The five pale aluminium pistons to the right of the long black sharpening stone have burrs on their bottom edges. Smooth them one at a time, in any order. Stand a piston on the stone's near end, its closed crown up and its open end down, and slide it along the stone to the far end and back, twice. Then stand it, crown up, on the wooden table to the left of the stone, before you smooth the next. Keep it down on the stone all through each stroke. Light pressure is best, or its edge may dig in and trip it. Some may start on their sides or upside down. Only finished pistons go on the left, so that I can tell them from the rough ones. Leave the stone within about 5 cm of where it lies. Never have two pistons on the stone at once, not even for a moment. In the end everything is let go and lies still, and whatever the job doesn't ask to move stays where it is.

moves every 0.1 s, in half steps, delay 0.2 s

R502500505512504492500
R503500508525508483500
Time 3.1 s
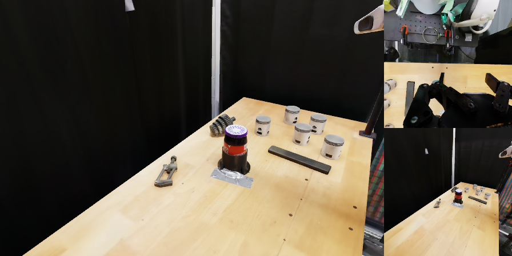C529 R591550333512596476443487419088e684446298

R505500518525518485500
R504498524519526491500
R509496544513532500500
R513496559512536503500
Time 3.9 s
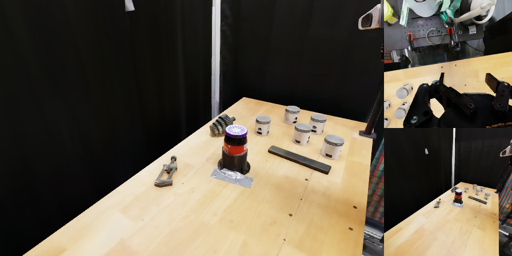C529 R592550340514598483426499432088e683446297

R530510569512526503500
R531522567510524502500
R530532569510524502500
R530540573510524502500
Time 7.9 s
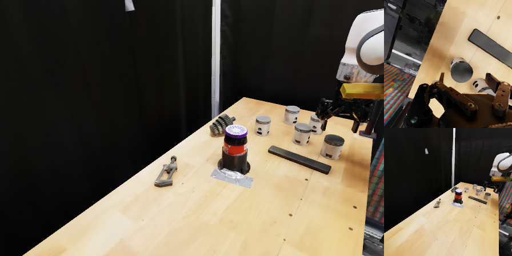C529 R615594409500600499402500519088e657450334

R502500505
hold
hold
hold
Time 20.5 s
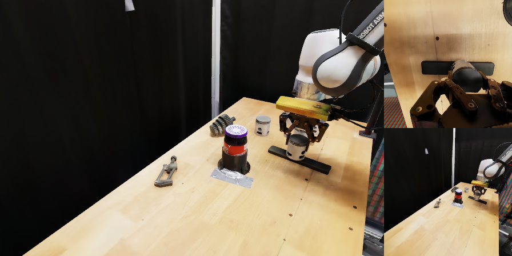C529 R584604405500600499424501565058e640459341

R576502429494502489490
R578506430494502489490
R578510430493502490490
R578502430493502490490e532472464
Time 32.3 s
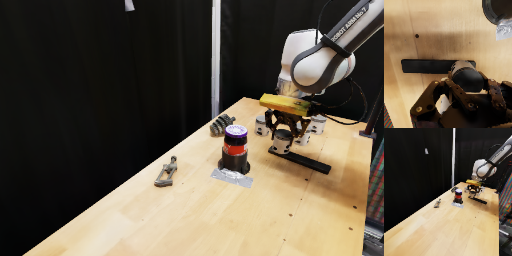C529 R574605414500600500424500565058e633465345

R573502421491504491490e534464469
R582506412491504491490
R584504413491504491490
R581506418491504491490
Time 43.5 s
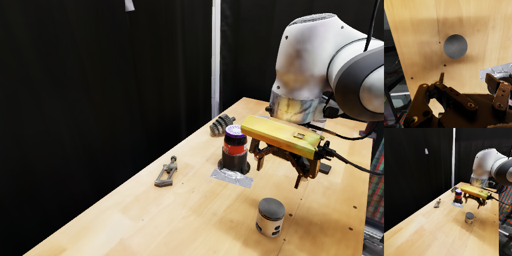C529 R549593355500600502425499567088e636455322

R562500577
R545500551
R543500550
R544500553
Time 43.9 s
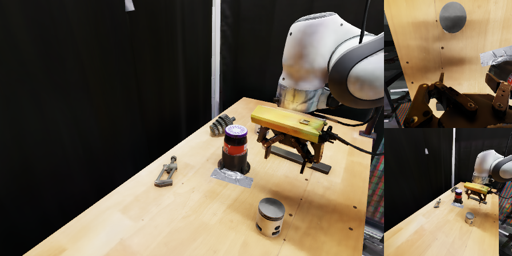C529 R557593368502600502426500567088e638454325

R550500564
R557500577
R558502579
R559502578
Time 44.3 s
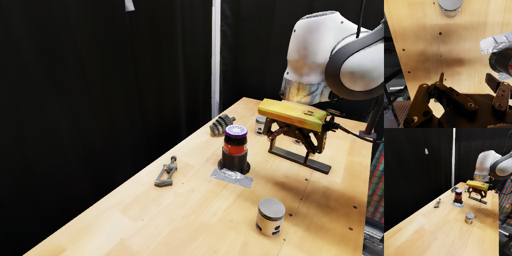C529 R563593377502600501425500567088e640454327

R540502551
R539502551
R539502555
R545502569
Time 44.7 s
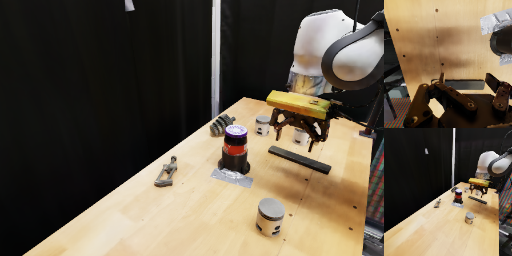C529 R571593389502600501426500567088e642453330

R551502581
R551502587
R548504588
R531506562
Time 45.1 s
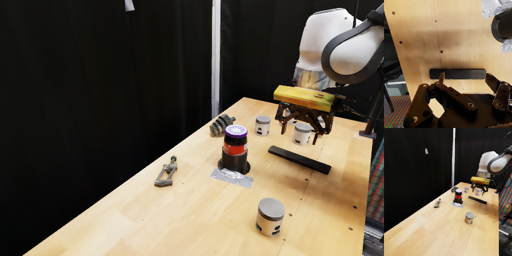C529 R579592398501600501425500567088e643454332

R529512562
R531514567
R537516578494498499500
R543516588494498499500
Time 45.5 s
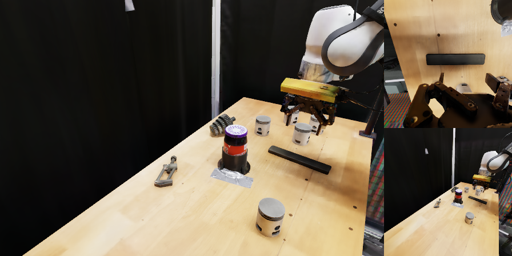C529 R586591408500600502426499567088e645454335

R542516585
R536516576
R524516559
R516516547
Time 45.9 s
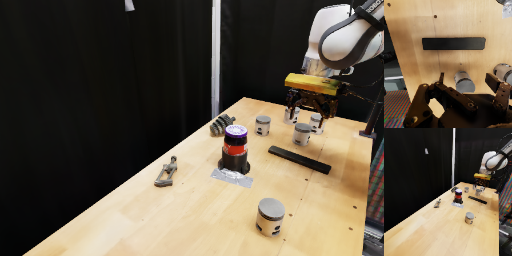C529 R593591419501600502426499567088e645455339

R512516541
R510516535
R509516533
R508516530
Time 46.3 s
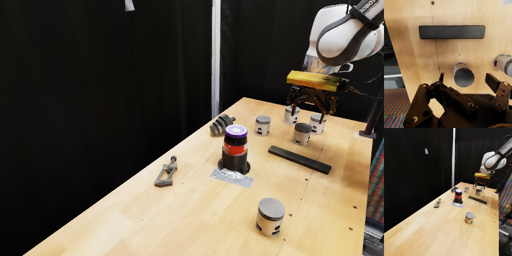C529 R597591426501600502426499567088e645457342

R506516525
R506516525
R506516525
R507514523
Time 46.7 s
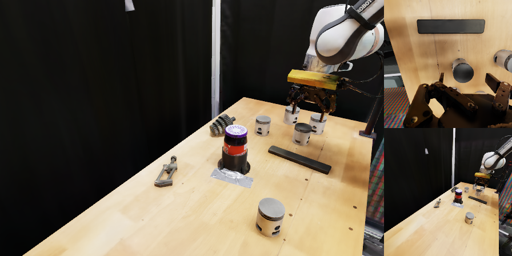C529 R598591429501600502426500567088e645458343

R504514520
R500514513
R498516510
R497516507
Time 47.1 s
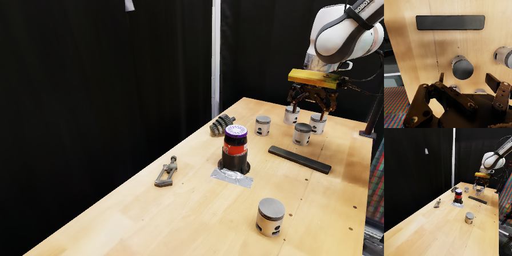C529 R600591431501600502426500567088e645458344

R497516507
R497516507
R499514508
R497510507
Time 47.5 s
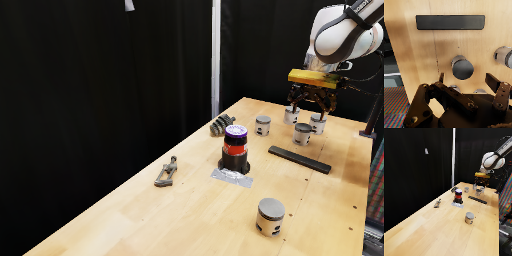C529 R600592431501600501425500566088e644459345

R497506503
hold
R497498497
R499496497
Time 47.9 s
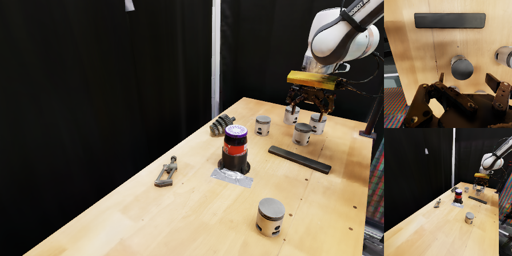C529 R599593432501600500425501566088e644460346

R501496498
R503496499
R503496497
R503496497
R502496496
R502496496
R502496496
R502496496
R502496496
R502496496
R502498496
hold
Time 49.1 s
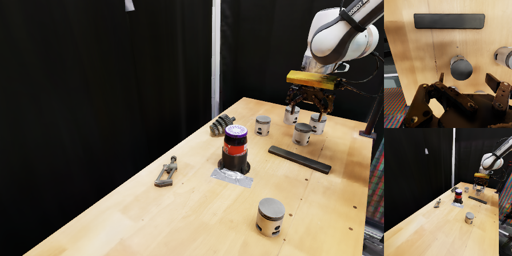C529 R599593432500600499425501566088e644460346

R502502496
R502502496
R502502496
hold
hold
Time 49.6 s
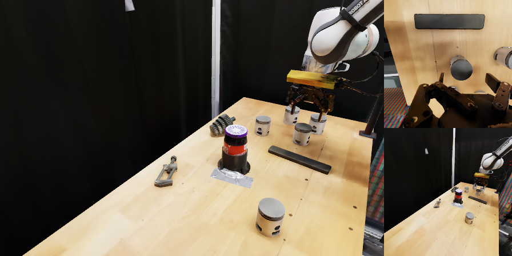C529 R599593432500600499425501566088e644460346

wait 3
R499508502
R499514502
R499534502
R498550504
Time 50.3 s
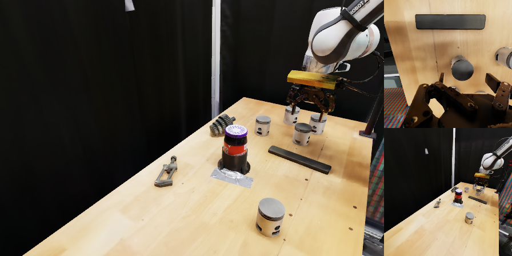C529 R600593431501600499425501566088e644460346

R497550507
R495556511
R493554515
R493550516
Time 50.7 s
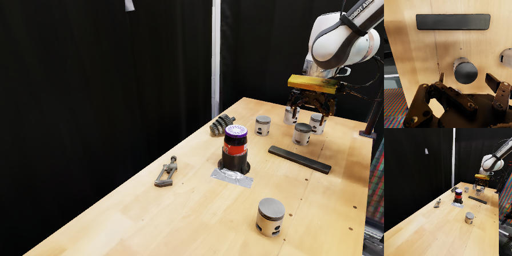C529 R600597430501600498425502566088e643460347

R493544516
R493540516
R494536519
R494536519
